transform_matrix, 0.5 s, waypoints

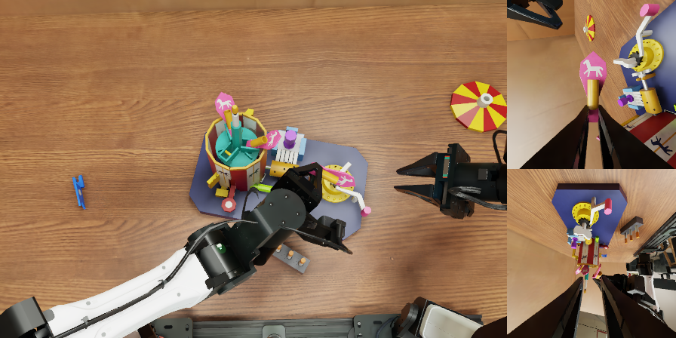R 239 -211 219, 24 73 -64, -96 25 -7, 25. L 260 -67 212, 72 -57 -40, -20 37 -91, 13. Camera 30 36 886, 33 -1 -94, -2 -100 0
right matrix: -0.109 -0.965 0.240 0.239 -0.630 0.254 0.734 -0.211 -0.769 -0.071 -0.635 0.219; gripper: 0.025
left matrix: -0.659 -0.204 0.724 0.260 -0.736 0.371 -0.565 -0.067 -0.153 -0.906 -0.395 0.212; gripper: 0.013

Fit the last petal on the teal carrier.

right matrix: -0.304 -0.923 0.237 0.238 -0.534 0.371 0.760 -0.222 -0.789 0.104 -0.605 0.224
left matrix: -0.767 -0.009 0.641 0.268 -0.574 0.454 -0.681 -0.131 -0.285 -0.891 -0.354 0.221; gripper: 0.000
